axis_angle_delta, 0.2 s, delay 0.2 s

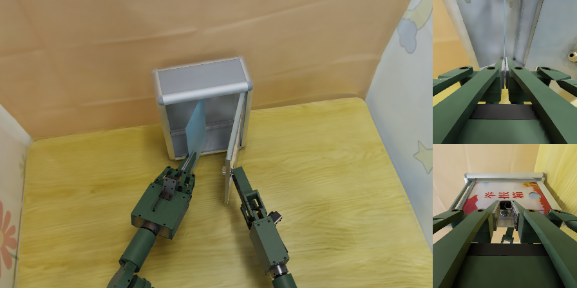R 435 -48 141, 97 22 0, 0 1 -100, 21. L 509 58 114, 85 -43 -30, -45 -89 0, 1. Camera 67 47 953, 49 -6 -87, -11 -99 0

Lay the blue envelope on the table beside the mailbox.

right rotation: 0.09 -0.10 -0.99 0.1; gripper: 1.9
left position: -2.2 1.4 0.0; rotation: 0.02 0.14 0.99 2.9; gripper: 0.0
